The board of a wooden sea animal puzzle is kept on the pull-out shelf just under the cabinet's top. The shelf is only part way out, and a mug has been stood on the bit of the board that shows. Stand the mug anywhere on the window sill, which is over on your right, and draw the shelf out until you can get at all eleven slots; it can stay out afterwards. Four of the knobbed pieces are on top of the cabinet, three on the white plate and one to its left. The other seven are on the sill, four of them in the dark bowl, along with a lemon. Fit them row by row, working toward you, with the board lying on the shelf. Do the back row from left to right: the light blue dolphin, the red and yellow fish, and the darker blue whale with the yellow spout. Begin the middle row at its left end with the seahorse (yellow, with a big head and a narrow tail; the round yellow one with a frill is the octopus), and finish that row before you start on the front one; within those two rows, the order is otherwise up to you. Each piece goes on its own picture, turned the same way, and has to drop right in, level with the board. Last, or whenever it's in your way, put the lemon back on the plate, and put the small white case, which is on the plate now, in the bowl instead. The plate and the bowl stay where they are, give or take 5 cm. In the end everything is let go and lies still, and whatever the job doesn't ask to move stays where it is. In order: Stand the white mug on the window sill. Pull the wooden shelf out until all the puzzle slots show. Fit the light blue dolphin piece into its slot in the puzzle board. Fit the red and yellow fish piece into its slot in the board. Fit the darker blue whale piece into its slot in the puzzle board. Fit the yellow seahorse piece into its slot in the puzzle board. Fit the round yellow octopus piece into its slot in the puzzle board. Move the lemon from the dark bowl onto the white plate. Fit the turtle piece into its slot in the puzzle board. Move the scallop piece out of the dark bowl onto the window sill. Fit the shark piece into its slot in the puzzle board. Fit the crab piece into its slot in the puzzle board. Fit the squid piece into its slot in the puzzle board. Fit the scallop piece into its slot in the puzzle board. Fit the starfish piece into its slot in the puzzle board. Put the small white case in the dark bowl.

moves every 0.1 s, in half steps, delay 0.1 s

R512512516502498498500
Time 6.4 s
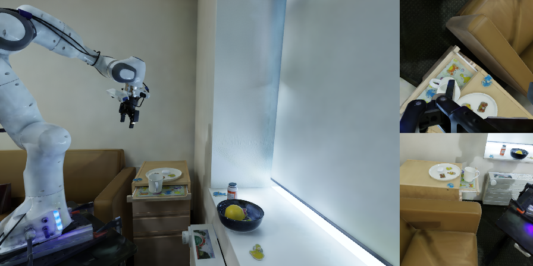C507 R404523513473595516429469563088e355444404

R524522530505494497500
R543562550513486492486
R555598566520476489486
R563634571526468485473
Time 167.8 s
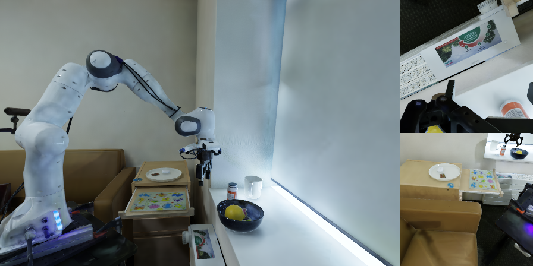C507 R511584465499600500535500594088e407463454

R600450377498474502500
R600480379498476502500
R603510383495476503500
R590542405495480503500
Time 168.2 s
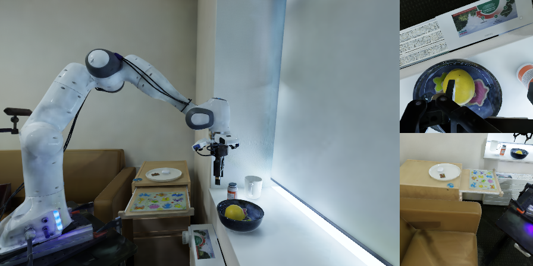C507 R524577448501600502525498597088e413464448

R579562426497484504500
R554570459497490504500
R532566484497492504500
R518544500497496504500
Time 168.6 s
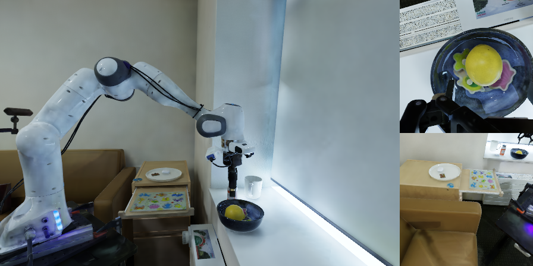C507 R534586434501600501517499598088e423473445

R513522508
R511506506
R510500503
R506498501
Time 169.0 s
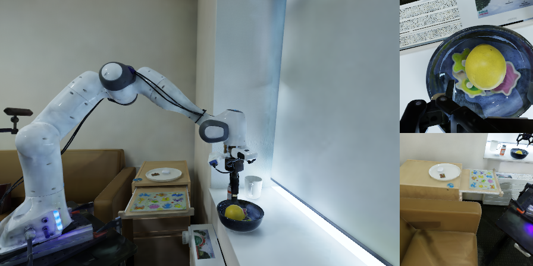C507 R535589435500600500516500599088e425476445

hold
hold
hold
hold
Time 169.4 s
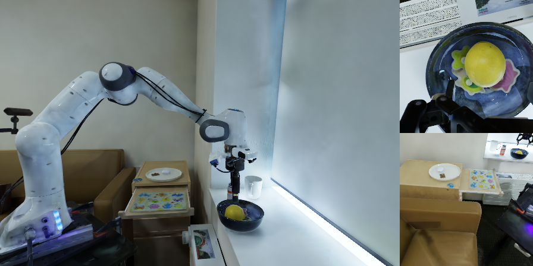C507 R536588435501600500516500599088e425476445

hold
hold
hold
hold
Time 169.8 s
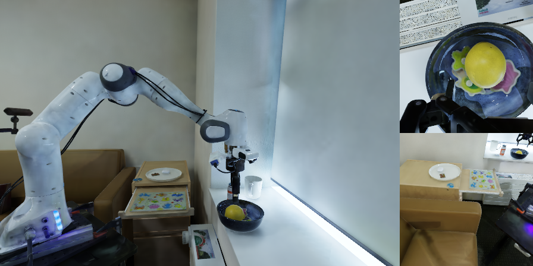C507 R536589435500600500516500599088e426477445

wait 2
R498518502
R496536501
R496564501
R500584502
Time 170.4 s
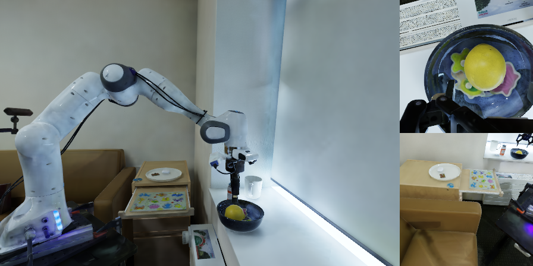C507 R535591436499600500516500599088e426478445

R504582499
R506574497
R510550497
R512532498501498494500
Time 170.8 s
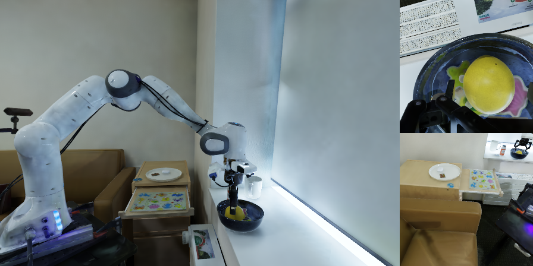C507 R533603436497600500517500598088e429482446

R514516498501496494500
R512510498501496494500
R512506498499496494500
R512506500499496494500
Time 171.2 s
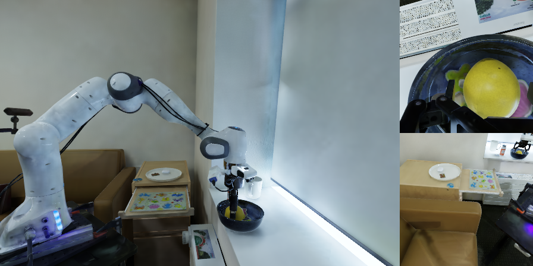C507 R534606436497600500518500598088e430484446

R510506499499496494500
R510504497499496494500
R510504497499496494460
R510504497501496494460
R506504499501496496460
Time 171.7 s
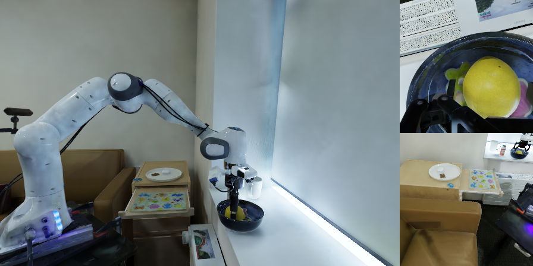C507 R535606436499600500517500599082e430485446

R502504498500498498460
R500502500500498500460
R498502500500500500460
R498502500500500500460
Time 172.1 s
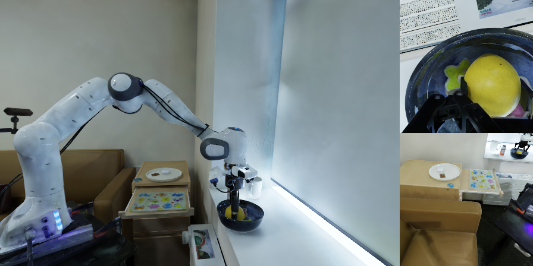C507 R535606436500600500516500599061e430485446

R498502500500500500460
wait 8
R498496500
R498492500
R498468500
R498442500
R490398513
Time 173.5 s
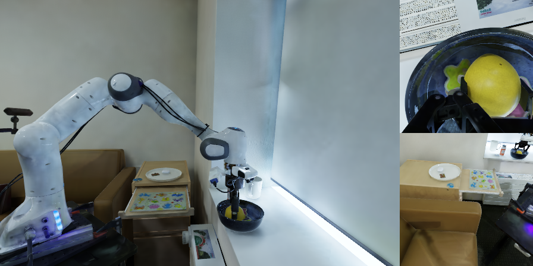C507 R535606436500600500516500599061e430484446

R480358528
R453348564
R426354597
R402388624497504506490
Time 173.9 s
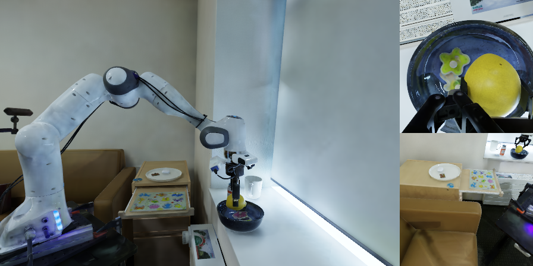C507 R536590444503600502514498599061e424477448

R388418636497504506490
R384448635497504506490
R387462632495506505490
R394472625495506503490
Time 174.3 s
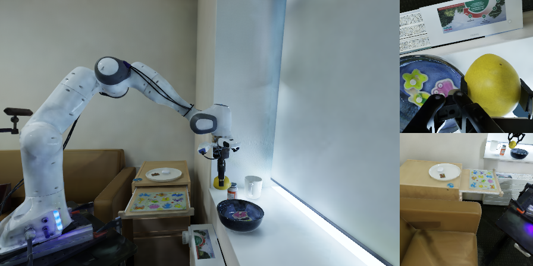C507 R524583465501600502514498599061e415468452

R400476625496506501490
R404478626496506499490
R408478629496504499490
R409478629
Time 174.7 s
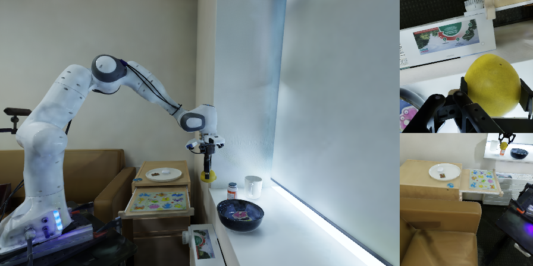C507 R510584487500600501514499599061e407465458

R411478629
R413478629498506500490
R413478629498506500490
R417478630496506497490
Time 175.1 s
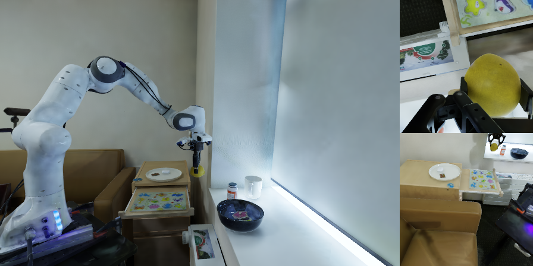C507 R496584510499600502514498599061e401464464

R421478632496506497490
R425478635496506497490
R430482638494504497490
R436492639494504497490
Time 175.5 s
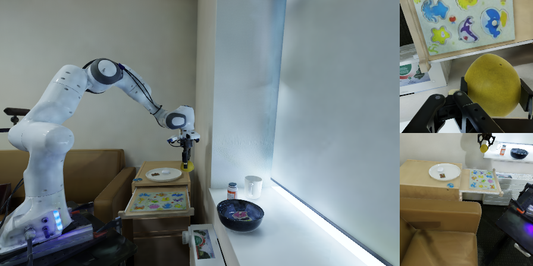C507 R482584532499600503514497599061e395465469

R436500639492504499490
R436508639490506499490
R438514639490506499490
R440524639490506499490
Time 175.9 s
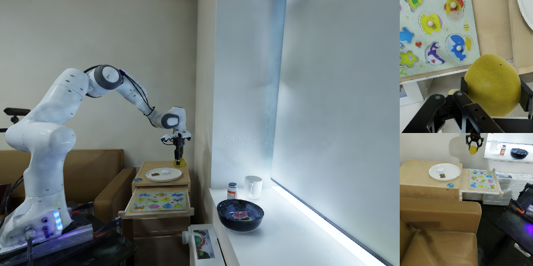C507 R469586554499600504514496599061e392470476

R442532639490504499490
R445550636490504499490
R449562632492504497490
R457570619492504497490
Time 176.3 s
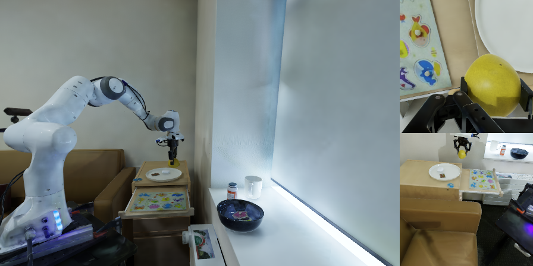C507 R457593575499600503514497599061e390481485

R463570608492504497490
R474556583492504497490
R485544567494504497490
R494530542494504499490
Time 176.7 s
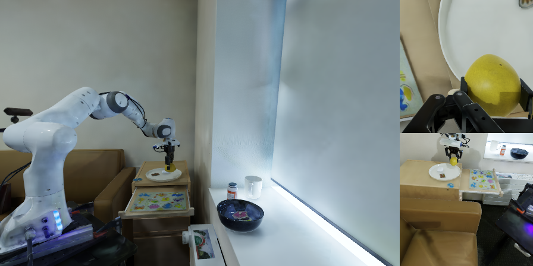C507 R450607590499600503514497599061e390497493

R501520524494506499490
R504514513494506499490
R505510509494506499490
R503506506496504501490
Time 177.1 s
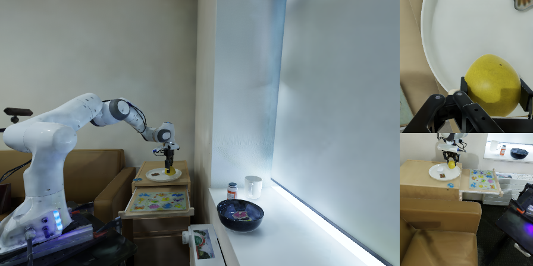C507 R450613592500600502514498599061e391504495

R501504506
R499500506
R499498506
R499496508
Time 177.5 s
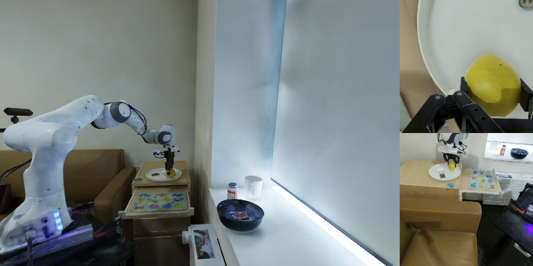C507 R450616592500600502514498599061e392507496

R499496508
R499498508
R499498506
R499500506
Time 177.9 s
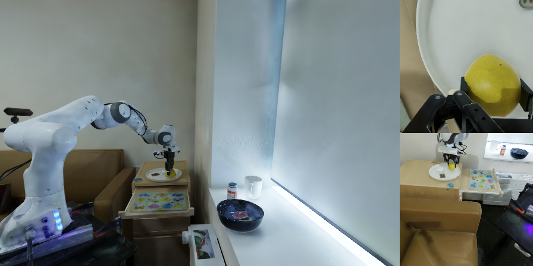C507 R450616592500600502514498599061e392507496

R499500506
R499500506
R499500506
R499500506
R497500506
R497500506
R497500506
R497500504
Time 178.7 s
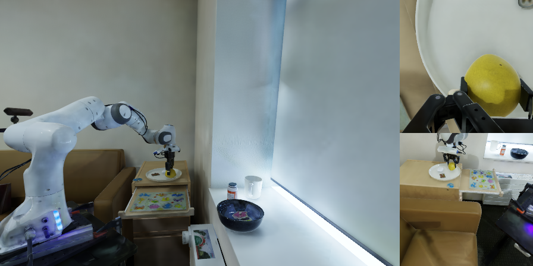C507 R450616593499600501515499599061e392509496

hold
hold
hold
R498500502498500498520
